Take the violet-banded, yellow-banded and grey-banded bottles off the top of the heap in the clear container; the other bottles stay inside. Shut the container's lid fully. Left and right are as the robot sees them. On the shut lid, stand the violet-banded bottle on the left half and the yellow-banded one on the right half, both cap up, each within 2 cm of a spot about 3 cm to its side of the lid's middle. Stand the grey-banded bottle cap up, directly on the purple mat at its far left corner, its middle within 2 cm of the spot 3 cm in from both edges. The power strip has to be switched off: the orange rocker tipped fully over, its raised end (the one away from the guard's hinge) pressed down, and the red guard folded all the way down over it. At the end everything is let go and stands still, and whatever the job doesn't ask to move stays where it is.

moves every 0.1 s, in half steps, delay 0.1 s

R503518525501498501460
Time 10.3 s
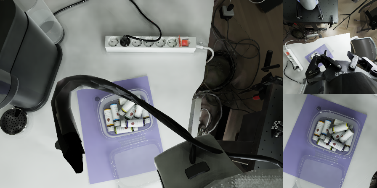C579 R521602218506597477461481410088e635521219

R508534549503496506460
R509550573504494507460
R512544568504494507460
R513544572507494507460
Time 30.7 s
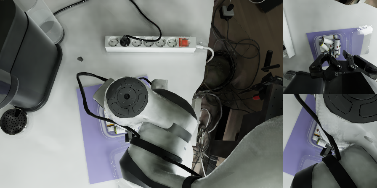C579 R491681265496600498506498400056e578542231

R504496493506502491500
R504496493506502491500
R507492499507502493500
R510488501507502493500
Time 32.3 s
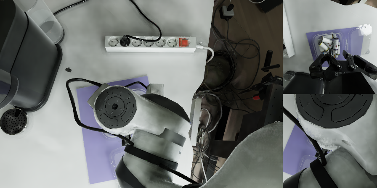C579 R490680263500600500506500400056e577543230

R506504497
hold
hold
R496500501
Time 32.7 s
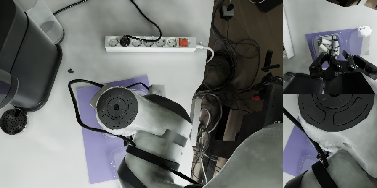C579 R491681263501600500506500400056e577542230

R496500501
R496500501
hold
hold
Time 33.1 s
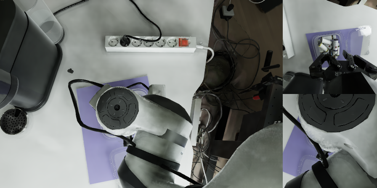C579 R491681263500600500506500400056e577542230

hold
hold
R500516500500498500480
R500530500500498500480
R500542500500496500480
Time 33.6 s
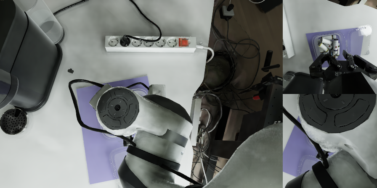C579 R491681263500600501506501400048e577542230

R497550500
R493552499
R490550499
R490544499
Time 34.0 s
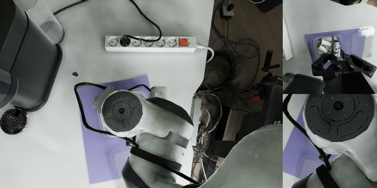C579 R492685263500600501506501400036e576544230

R489540500
R487536502
R486536500
R486534500
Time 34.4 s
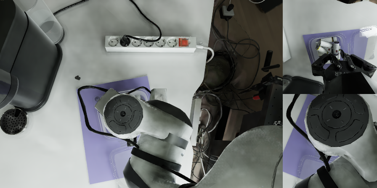C579 R493689263500600502506502400036e574545230

R484528502
R484524502
R484520502
R482518502
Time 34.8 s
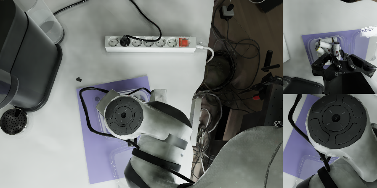C579 R493691263500600502507502400036e573546230

R482516502
R483518500
R484516502
R487514502
R490508502
